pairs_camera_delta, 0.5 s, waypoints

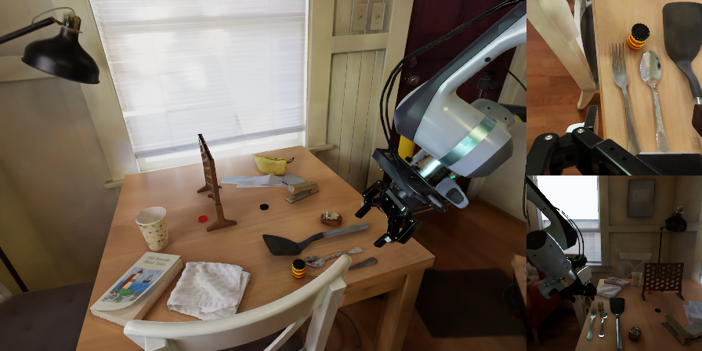R 242 130 658, -54 73 42, -21 -60 77, 87. Camera 584, -6 -88 -47

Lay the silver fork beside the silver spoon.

position x=+8 y=+2 z=-11 rotation rx=-1.4 ry=-0.5 rz=+0.1
